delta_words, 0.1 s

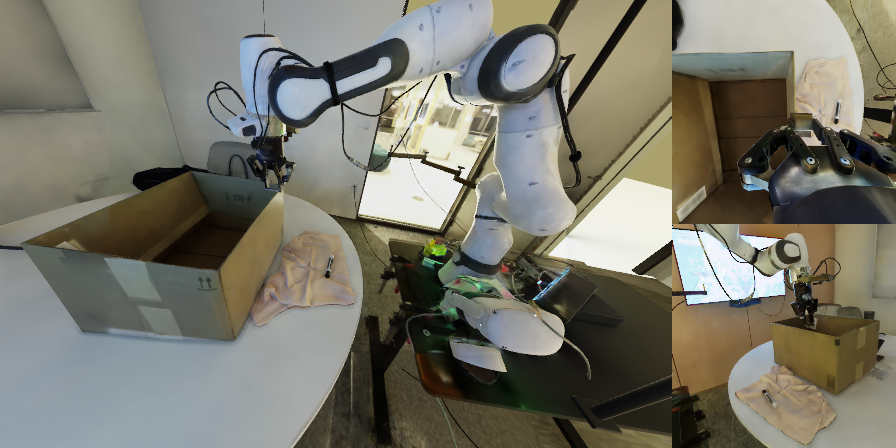R -167 244 572, -1 98 19, 100 2 -8, 39. Camera 553, 7 53 85, 99 -14 0

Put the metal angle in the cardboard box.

R left 38 up 8 near 17 tipnear 6 ccw 2 tipright 1 close 39
